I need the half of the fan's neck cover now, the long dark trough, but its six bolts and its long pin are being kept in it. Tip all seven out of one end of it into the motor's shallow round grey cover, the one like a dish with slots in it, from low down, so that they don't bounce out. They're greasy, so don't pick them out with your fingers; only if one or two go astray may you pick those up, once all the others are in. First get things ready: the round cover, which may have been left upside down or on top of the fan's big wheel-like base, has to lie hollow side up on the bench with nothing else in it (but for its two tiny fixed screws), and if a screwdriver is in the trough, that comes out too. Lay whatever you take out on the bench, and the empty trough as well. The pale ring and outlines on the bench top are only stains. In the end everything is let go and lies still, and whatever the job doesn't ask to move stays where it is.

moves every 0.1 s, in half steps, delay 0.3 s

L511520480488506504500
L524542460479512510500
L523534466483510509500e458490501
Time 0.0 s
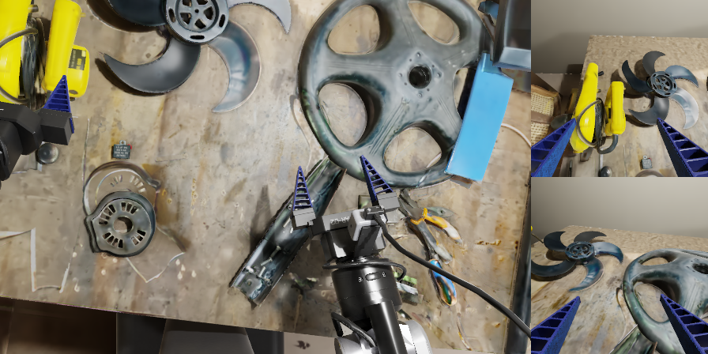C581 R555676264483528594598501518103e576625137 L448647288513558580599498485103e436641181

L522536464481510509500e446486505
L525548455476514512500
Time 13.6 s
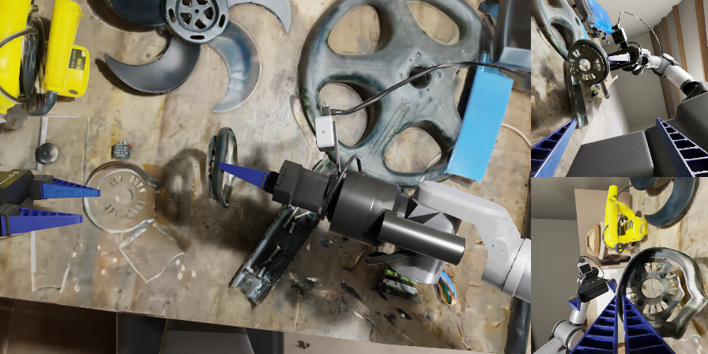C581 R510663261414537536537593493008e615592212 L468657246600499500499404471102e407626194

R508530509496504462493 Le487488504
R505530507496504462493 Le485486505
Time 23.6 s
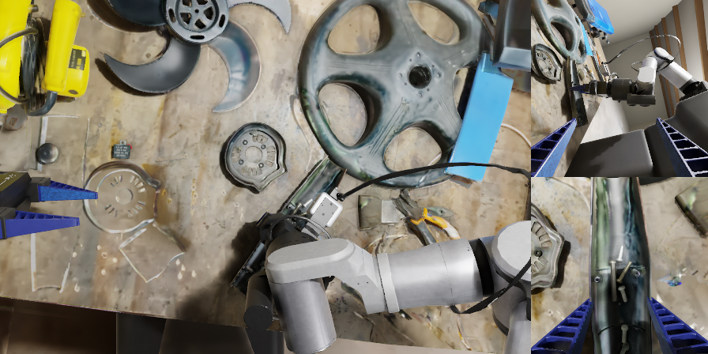C581 R546708234520594527581500441068e591608227 L467657246600499500499404471102e403622195

R496462499e508494499
R497486505e503504495
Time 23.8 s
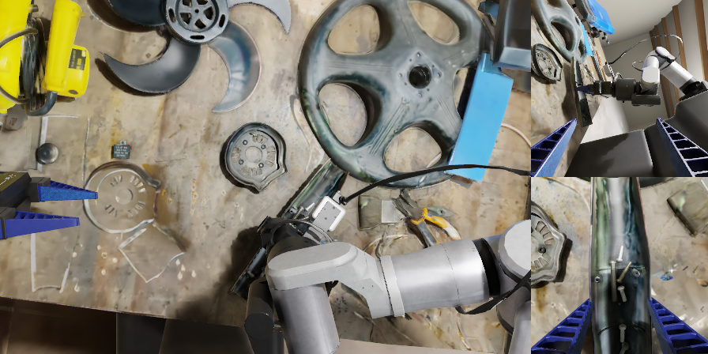C581 R546703233520594527581500441068e591607228 L467657246600499500499404471102e403622195

hold
R501498504
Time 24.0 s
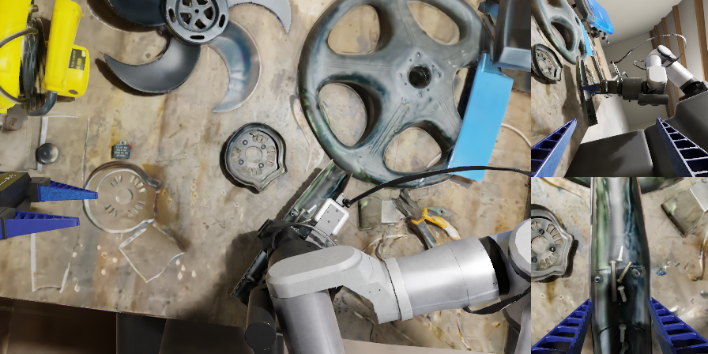C581 R545699233520594527581500441068e592606228 L467657246600499500499404471102e403622195

hold
hold
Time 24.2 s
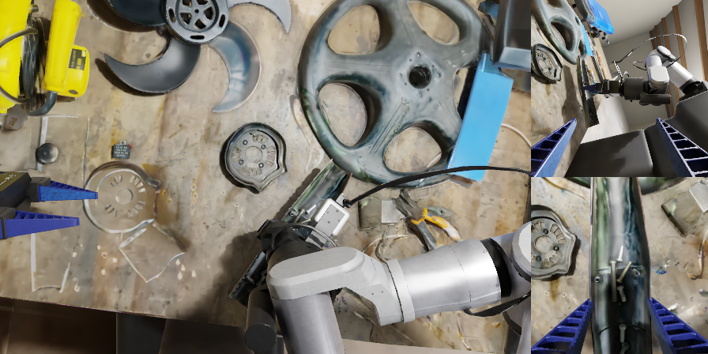C581 R545698233520594527581500441068e592606228 L467657246600499500499404471102e403622195

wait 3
R472500501498500500490
R441500500496498503490
R433498501
R437498500498498502490
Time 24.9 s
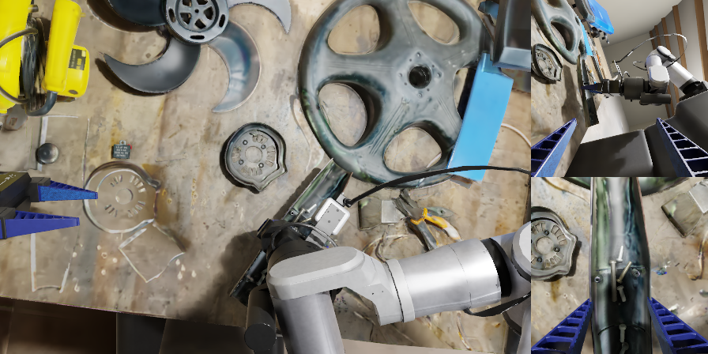C581 R544698233521594527580500440068e590607228 L467657246600499500499404471102e403622195

R431500499
R437500500499498504490
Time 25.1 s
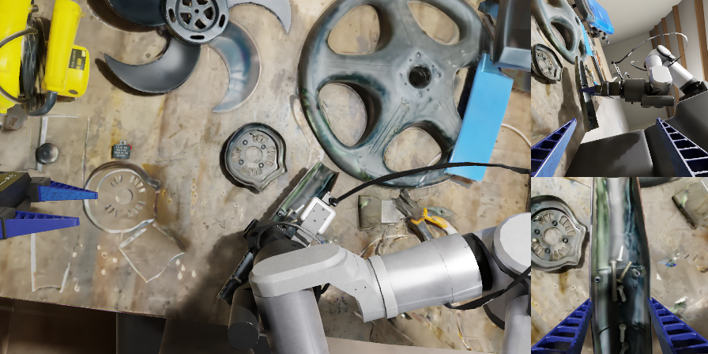C581 R537698233519595526581500442068e585609230 L467657246600499500499404471102e403622195

R439500500
R435500499496498503490
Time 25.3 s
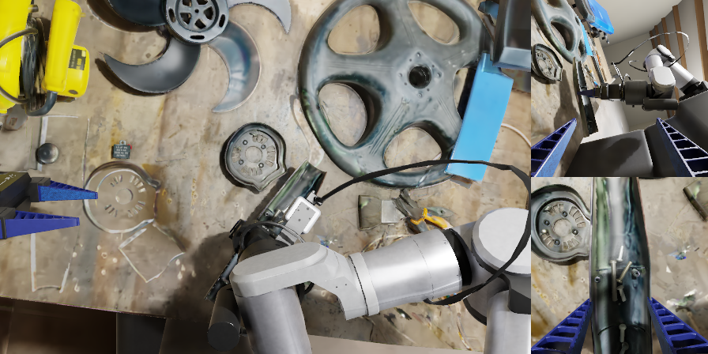C581 R532698232518595526581500442068e582610231 L467657246600499500499404471102e403622195

R437498498
R466498502
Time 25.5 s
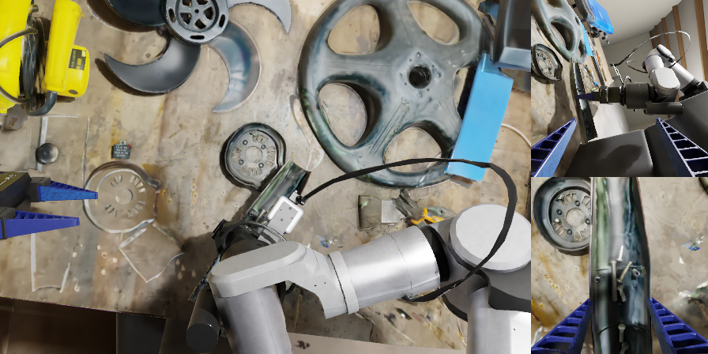C581 R525698232517595525582501442068e575612232 L467657246600499500499404471102e403622195

R472500501498500502490e474490512
R469500499e470488515
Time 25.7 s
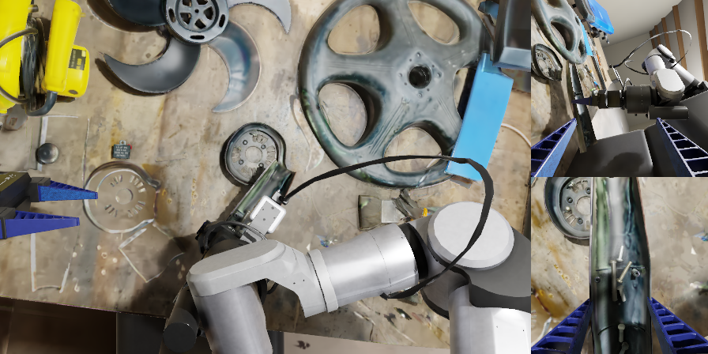C581 R518698232516596524582501443068e570613232 L467657246600499500499404471102e403622195

R467500499
R475502498
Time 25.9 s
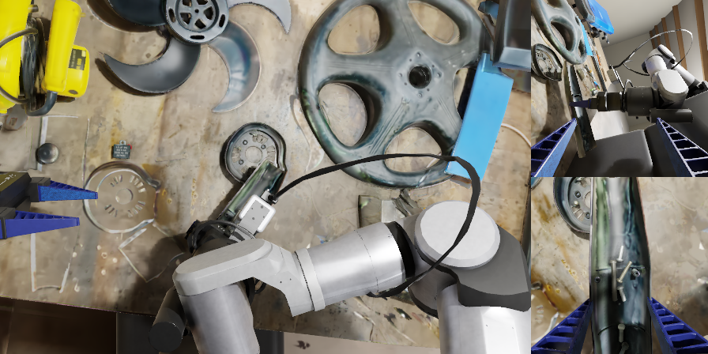C581 R516698232515596524582501443068e567613233 L467657246600499500499404471102e403622195

R482500499498498500490
R482500499
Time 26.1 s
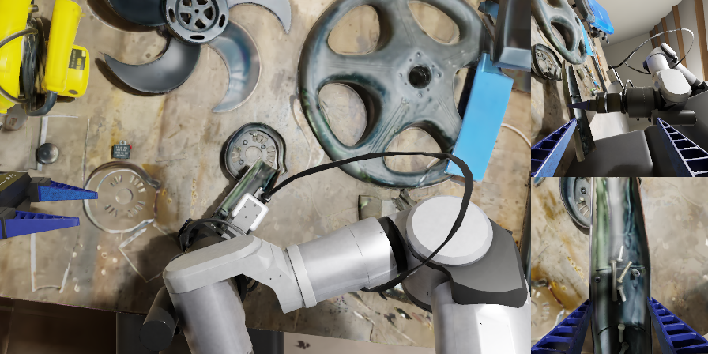C581 R512698232515596524582501443068e565612234 L467657246600499500499404471102e403622195

R480500499
R479500497e483488509
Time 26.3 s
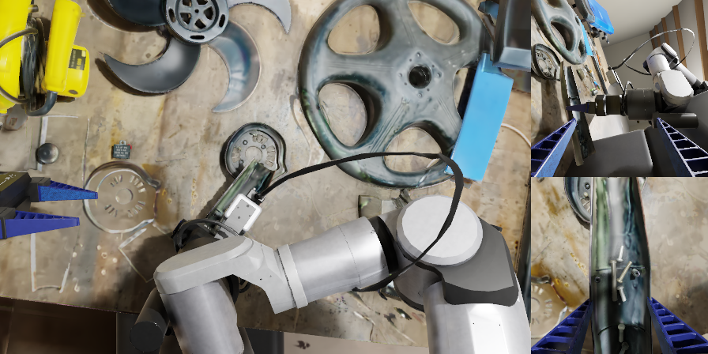C581 R511698232515596523582501443068e563612234 L467657246600499500499404471102e403622195

R481498497498500502490e484486511
R488500500
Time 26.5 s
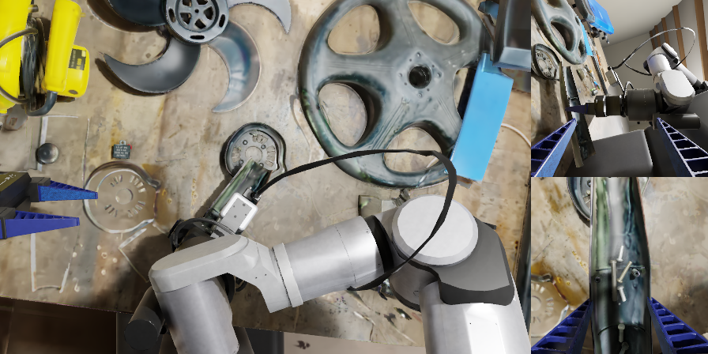C581 R509698232515596523582501443068e561612234 L467657246600499500499404471102e403622195

R496502499
R497502496
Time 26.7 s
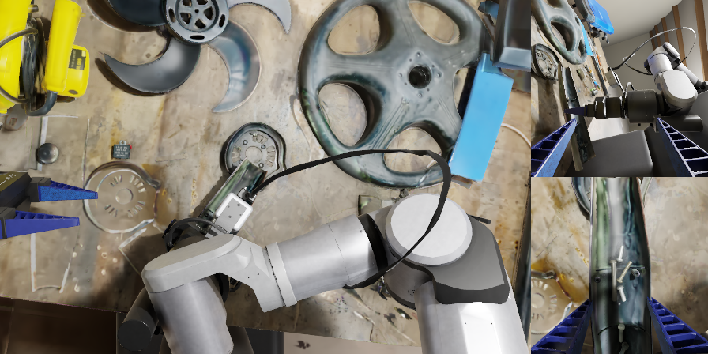C581 R507698232514596523582501443068e560611235 L467657246600499500499404471102e403622195

R497500496
R497500496
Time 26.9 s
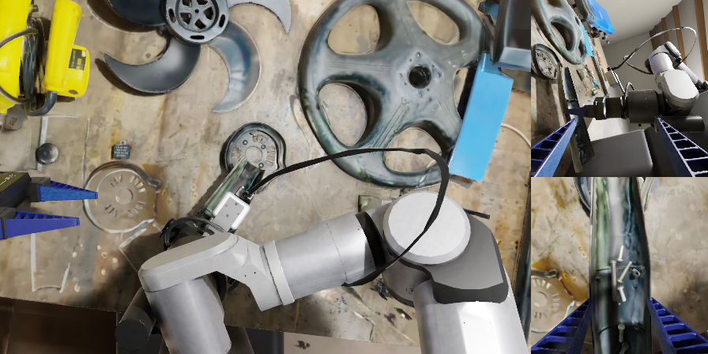C581 R507698233514596523582501443068e559611235 L467657246600499500499404471102e403622195

R497500496
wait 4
R503498504493500505490
R505496507484500511490
R508490513482500513490
R504490510484500513490
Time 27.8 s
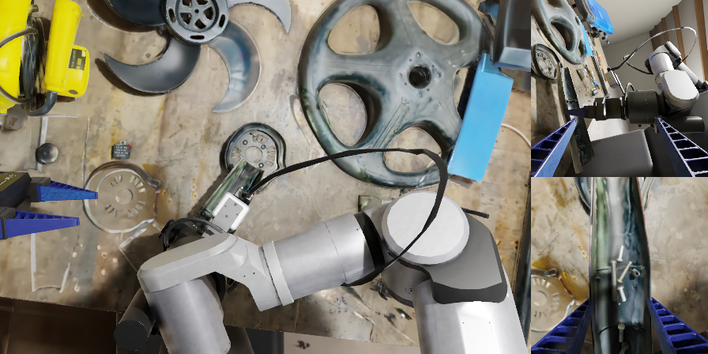C581 R506698231513597520583501444068e561610236 L467657246600499500499404471102e403622195

R504490510484502513490
R504488510486502511490
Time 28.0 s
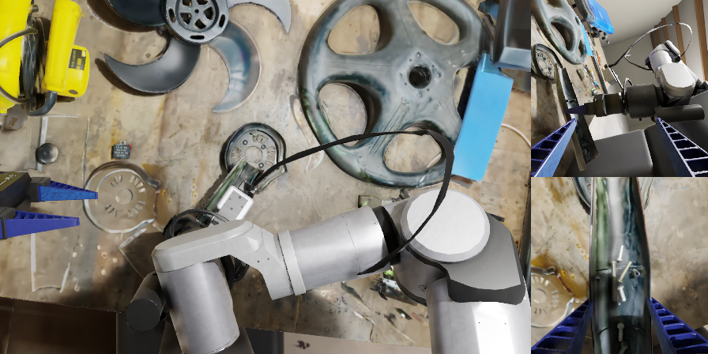C581 R507697233508599513583501444068e565609236 L467657246600499500499404471102e403622195

R506488511486502511490
R504488510486502511490
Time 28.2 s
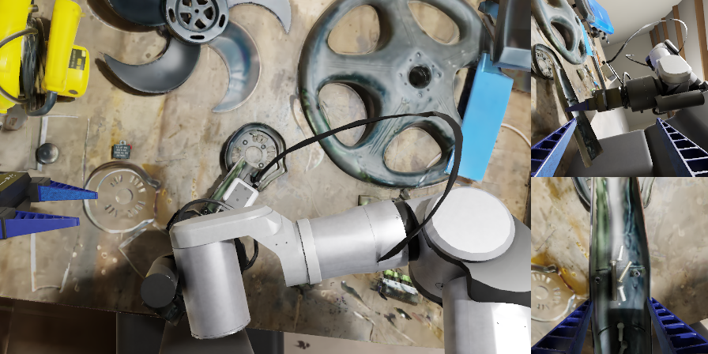C581 R507696233504600507583501444068e569607237 L467657246600499500499404471102e403622195

R506490511489502508490
R504492510491502508490
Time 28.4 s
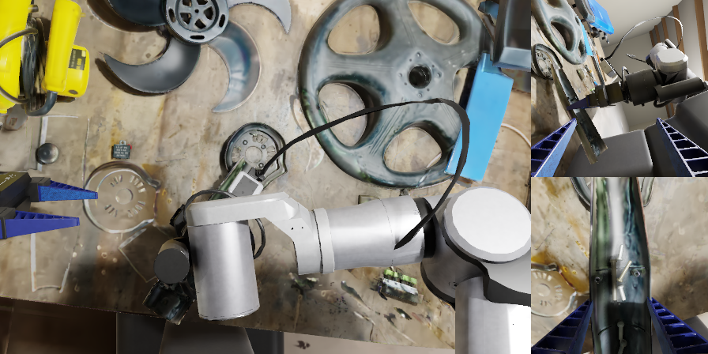C581 R508695233500600502583501445068e572606237 L467657246600499500499404471102e403622195

R504492510491502508490
R504492512491502506490
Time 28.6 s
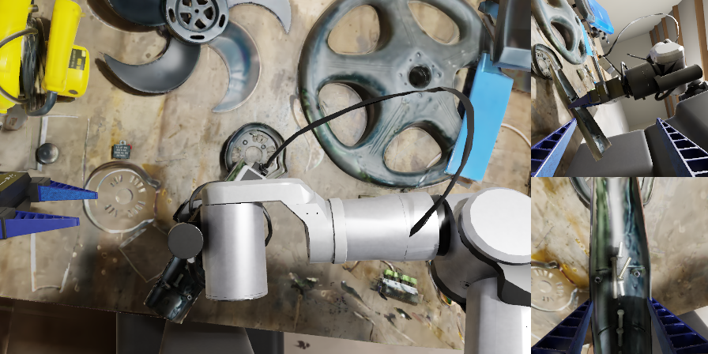C581 R508694234498600498583501444068e574605236 L467657246600499500499404471102e403622195

R504490510493502505490
R506490509493502505490
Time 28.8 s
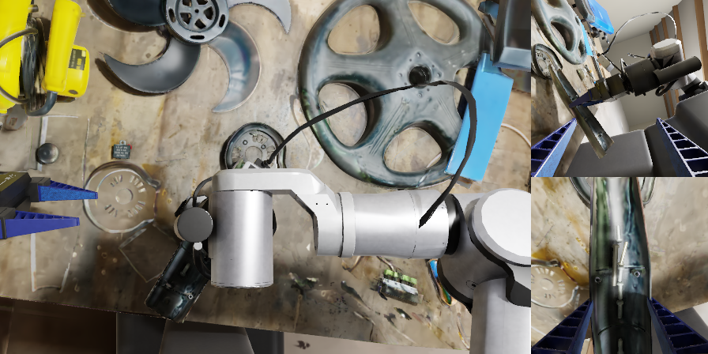C581 R509693234494600494583501444068e576604236 L467657246600499500499404471102e403622195

R506490509491500508490
R504492512491502508490
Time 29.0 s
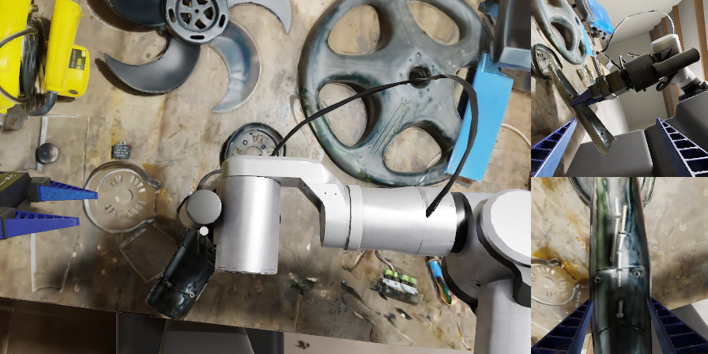C581 R509692235493599491583501444068e578604236 L467657246600499500499404471102e403622195

R506492511493502505490
R506490509493502505490
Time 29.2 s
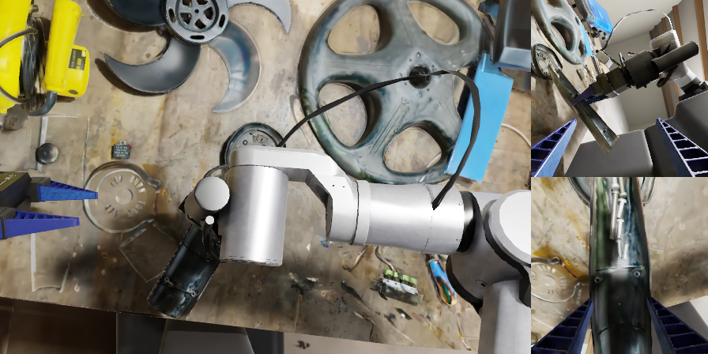C581 R509691235490599487583501444068e579603236 L467657246600499500499404471102e403622195

R506490511493502505490
R506490511491502506490
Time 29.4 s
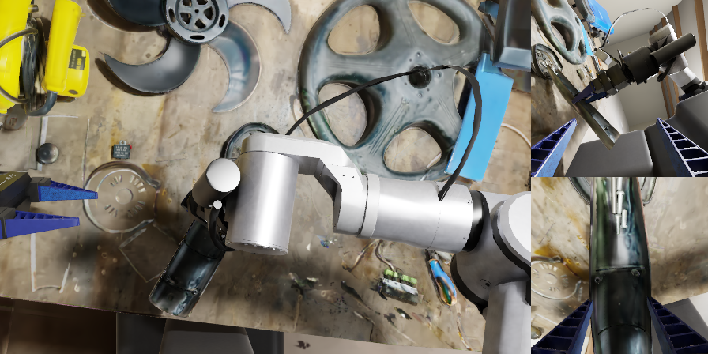C581 R509690236488598484583501444068e580603236 L467657246600499500499404471102e403622195

R506490511491502506490
R508490511493502505490
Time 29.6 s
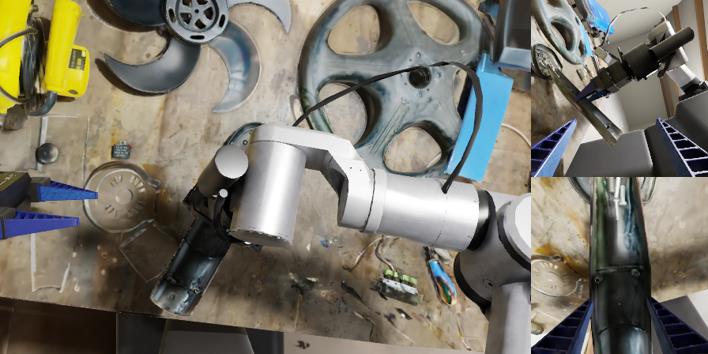C581 R510689236487597482583501444068e581603236 L467657246600499500499404471102e403622195

R508490511493500505490
R510488511491500506490
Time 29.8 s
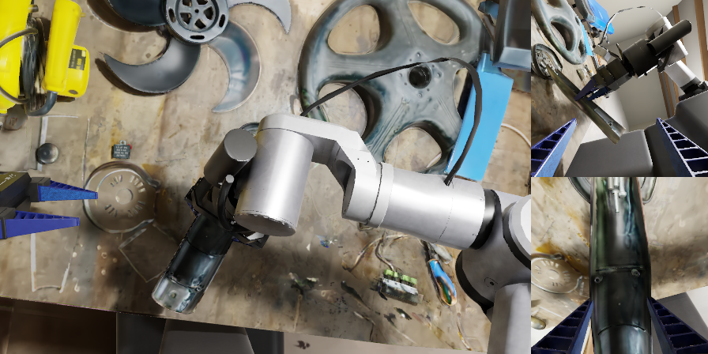C581 R510688237484596478583501444068e582602235 L467657246600499500499404471102e403622195

R511486514489502508490
R512484514487502508490
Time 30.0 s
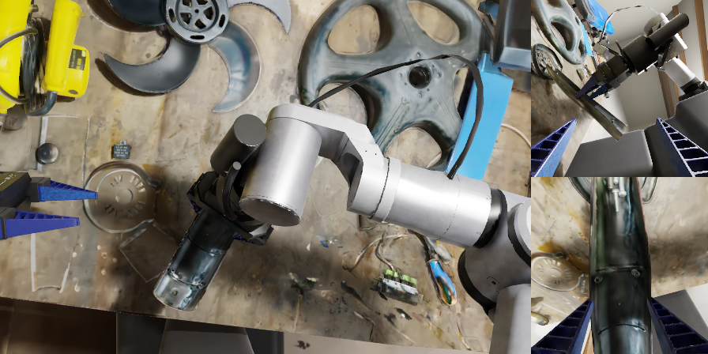C581 R510687238482595475583501444068e582602235 L467657246600499500499404471102e403622195

R511484514489502506490
R510482512489502506490
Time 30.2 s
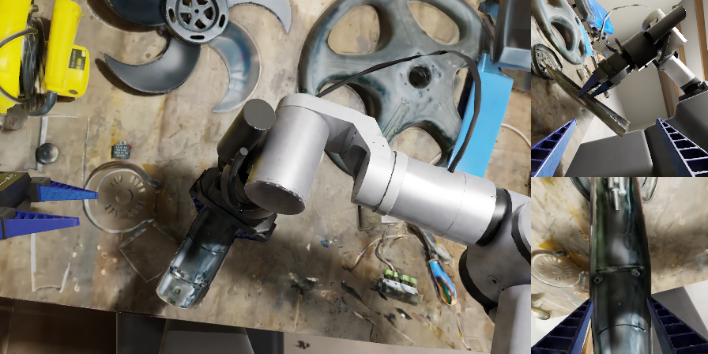C581 R511686239479593471583501444068e583602235 L467657246600499500499404471102e403622195

R505480507491502506490
R500478502494502503490
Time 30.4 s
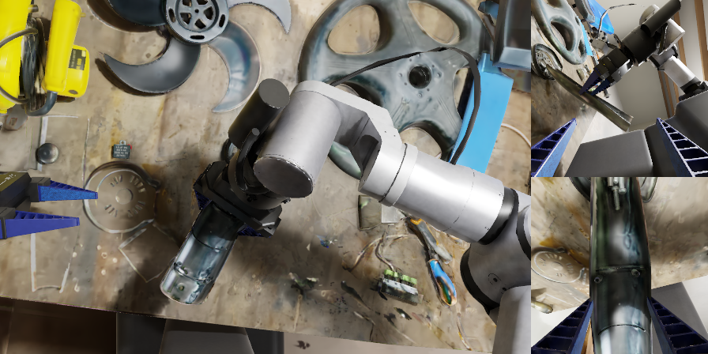C581 R512684240477592467583501444068e583602235 L467657246600499500499404471102e403622195

R499478496496500503490
R497476496
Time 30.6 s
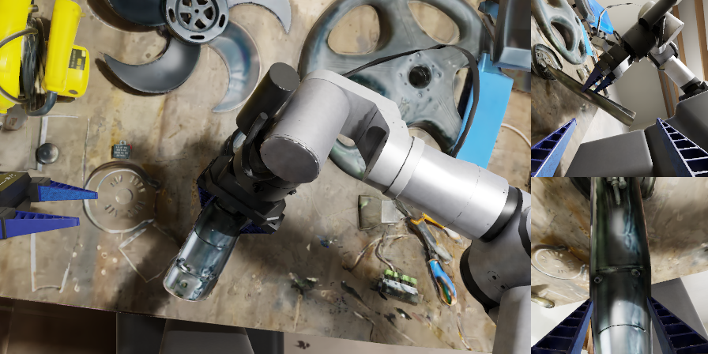C581 R512682240475590464582501443068e584602235 L467657246600499500499404471102e403622195

R497476496496500503490
R497474494e506502497
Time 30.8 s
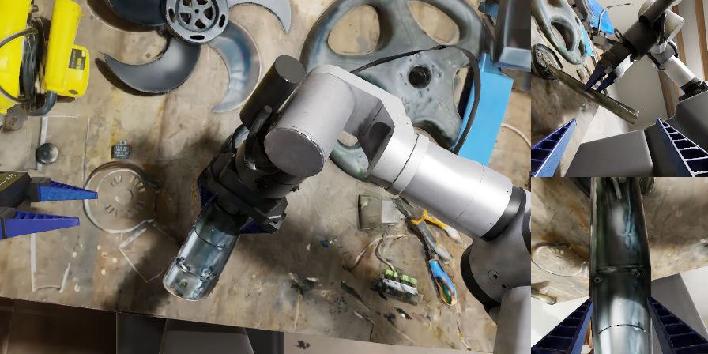C581 R512681240474589463582500443068e584601235 L467657246600499500499404471102e403622195

R502486500
R500494500
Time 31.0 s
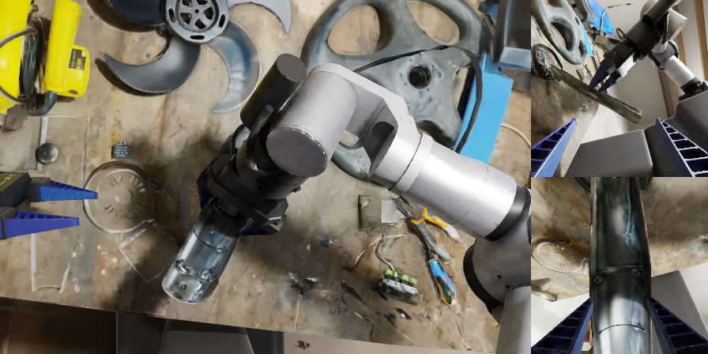C581 R511678239473588462582500443068e584601235 L467657246600499500499404471102e403622195

hold
hold
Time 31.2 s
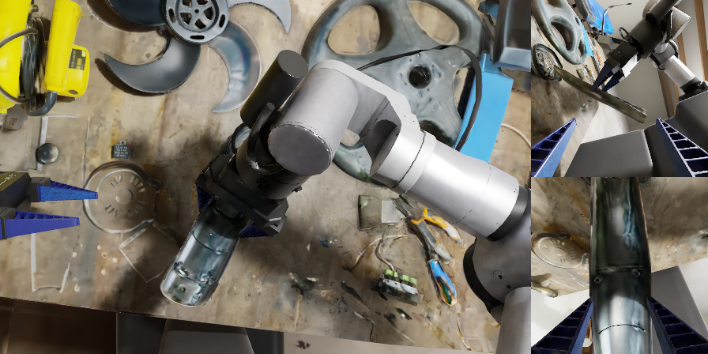C581 R511676239473588461582501443068e584601235 L467657246600499500499404471102e403622195

hold
hold
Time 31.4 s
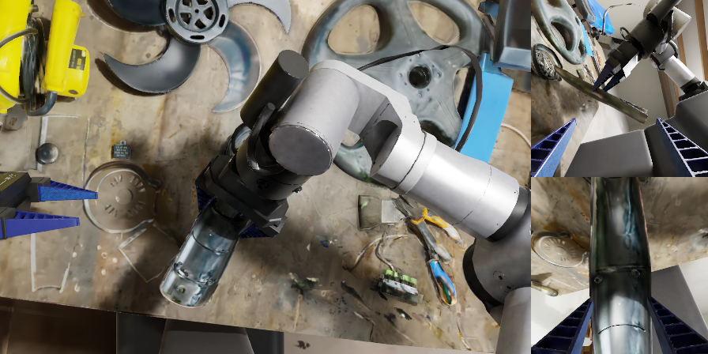C581 R511676239473588461582501443068e585601235 L467657246600499500499404471102e403622195

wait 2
R508498488505502495490
R514496477512506490490
R524512476520506485490
R534530482523506480490
R540538483525508478490
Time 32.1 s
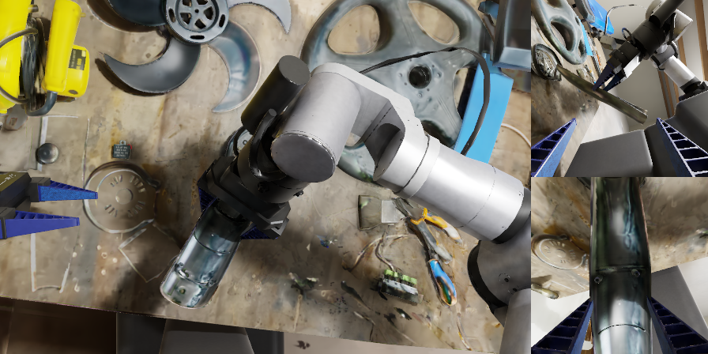C581 R513675238475591466580500441068e587600234 L467657246600499500499404471102e403622195

R540540485525508478490
R542542483525506478490
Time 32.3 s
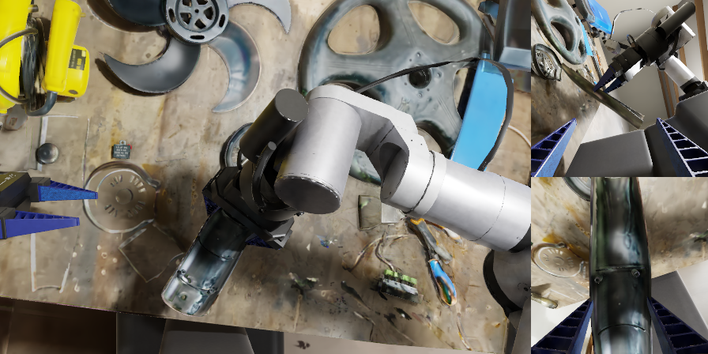C581 R515677237480594473579499439068e589599233 L467657246600499500499404471102e403622195

R544544483525508478490
R545544480523508478490
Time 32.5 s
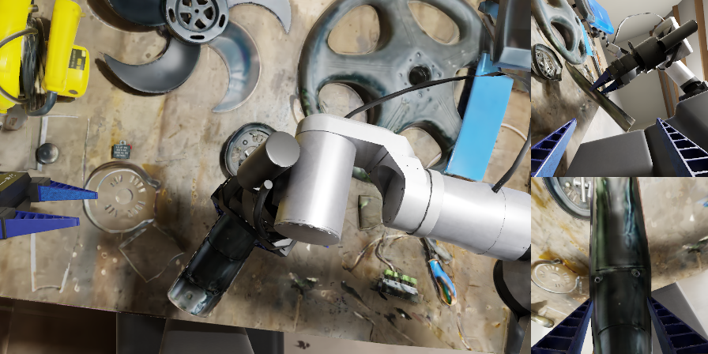C581 R519681236487598483576499435068e591599233 L467657246600499500499404471102e403622195

R544544483523508478490
R541542481522508476490
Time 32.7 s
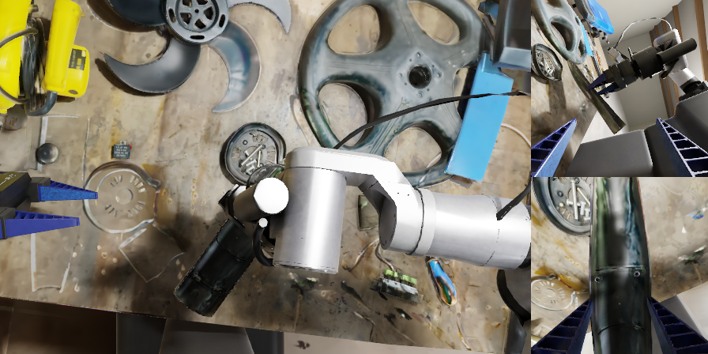C581 R525687235497600496573499432068e592600232 L467657246600499500499404471102e403622195

R541542481522506476490
R538542484523506478490e475548482
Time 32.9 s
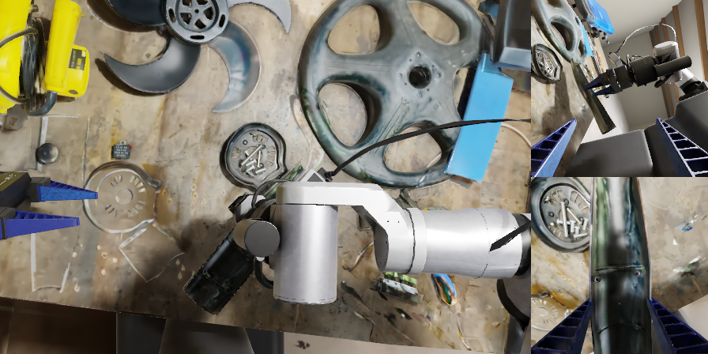C581 R530691235505600505570500429068e591602231 L467657246600499500499404471102e403622195

R534540484521508478490e471548483
R518526485512504486490
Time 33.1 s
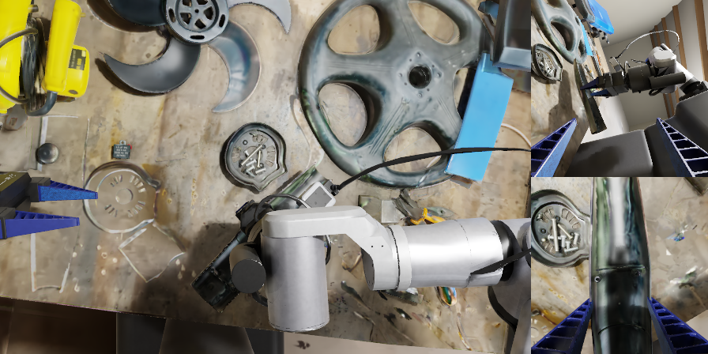C581 R534695234514598514568501426068e589606229 L467657246600499500499404471102e403622195

R509526492
R506528497
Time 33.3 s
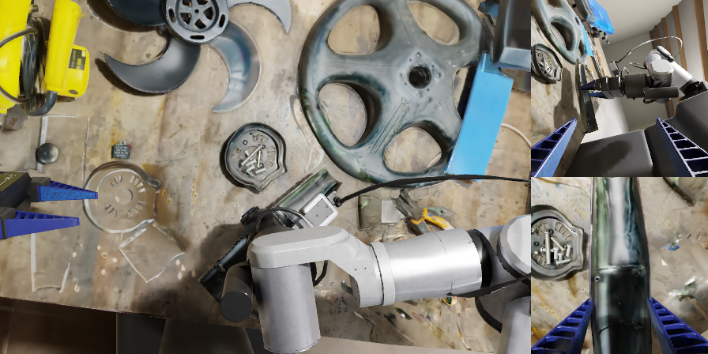C581 R538699233522595521565502424068e587610228 L467657246600499500499404471102e403622195

R505530495
R503524495
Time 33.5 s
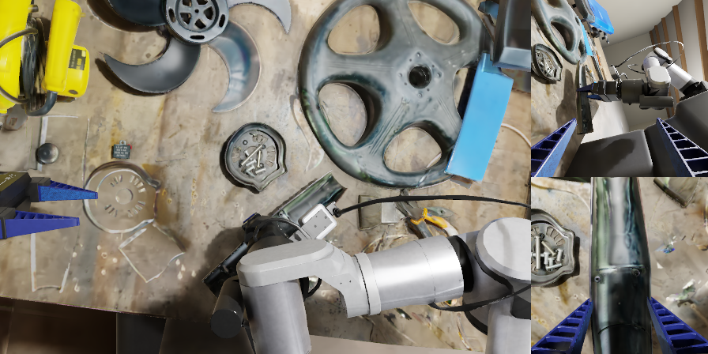C581 R538701232524594523565502424068e585612227 L467657246600499500499404471102e403622195

R504520497
R502512498e497496505
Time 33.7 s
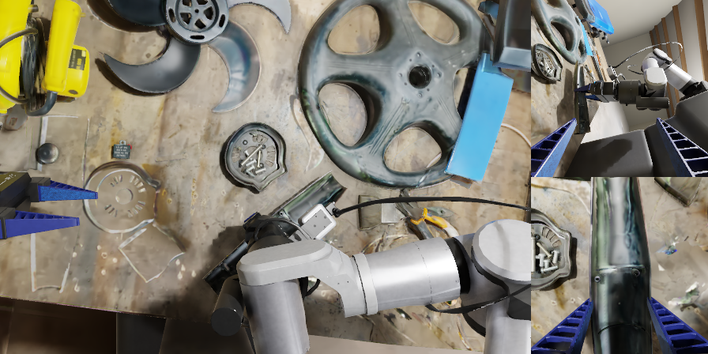C581 R539704232524594523565502424068e585613227 L467657246600499500499404471102e403622195

R500512498e495496507
R498514498
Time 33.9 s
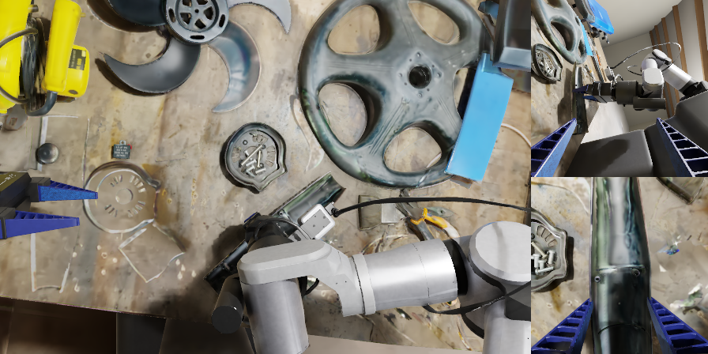C581 R539706232524594523565502424068e585614226 L467657246600499500499404471102e403622195

R500516498
R500514498
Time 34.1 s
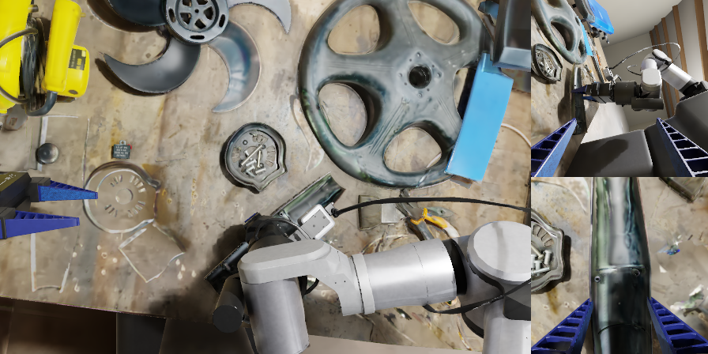C581 R539707232524594523565502424068e584614226 L467657246600499500499404471102e403622195

R500510498498500500524
R498504498498500500524
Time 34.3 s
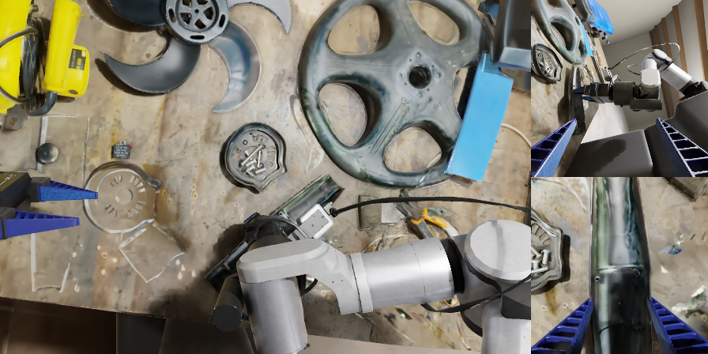C581 R539708232524594523565502424068e584614227 L467657246600499500499404471102e403622195

R500502498500500500521
hold
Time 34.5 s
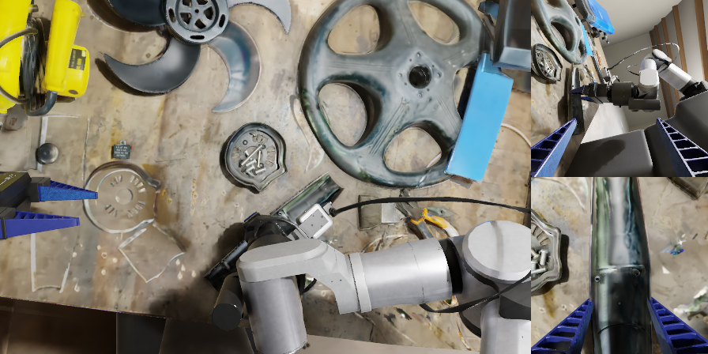C581 R539709232524594523565502424070e584614226 L467657246600499500499404471102e403622195

hold
hold
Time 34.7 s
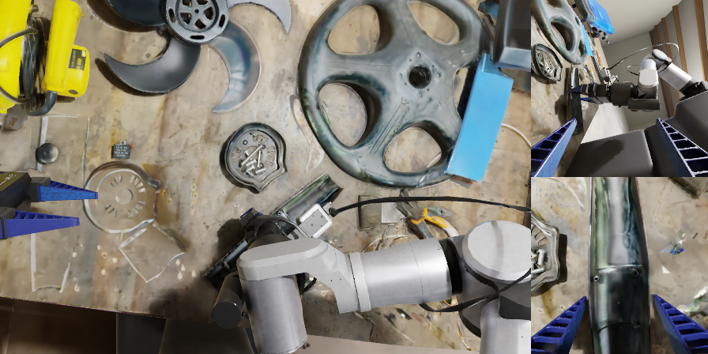C581 R540709232524594523565501424090e584614226 L467657246600499500499404471102e403622195

hold
hold
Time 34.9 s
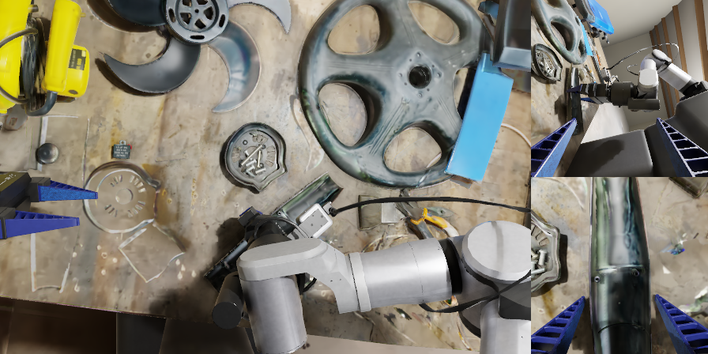C581 R540709232524594523565502424091e584614226 L467657246600499500499404471102e403622195

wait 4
R502462500
R504424499
R522412500
R544422497
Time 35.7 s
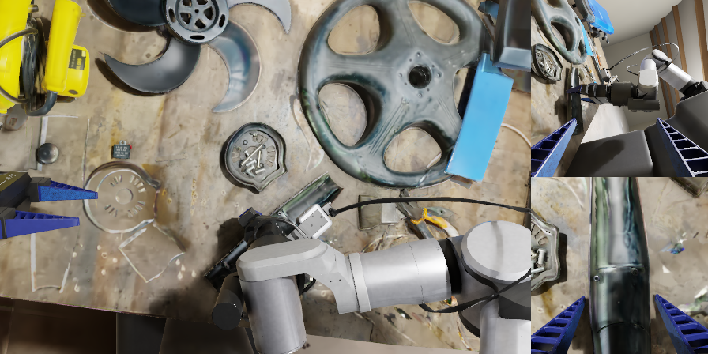C581 R540707231525594522565500424091e585613227 L467657246600499500499404471102e403622195

R565434489
R571442488
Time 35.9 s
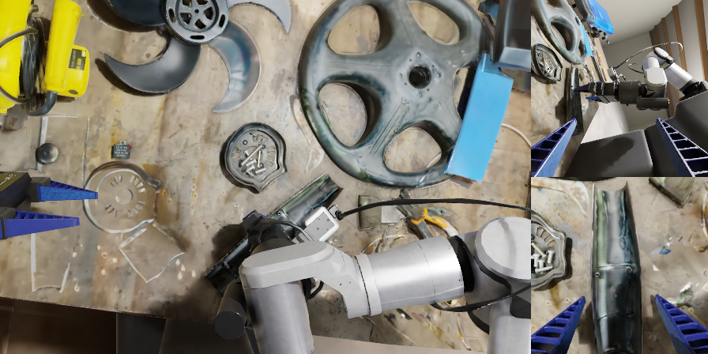C581 R542698231524594522565501424091e588609228 L467657246600499500499404471102e403622195

R577446485
R575446486
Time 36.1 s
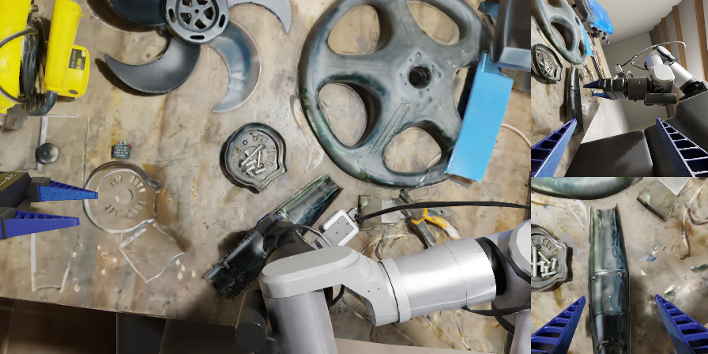C581 R547693230525594522565501424091e593605227 L467657246600499500499404471102e403622195

R543466493
R510488500
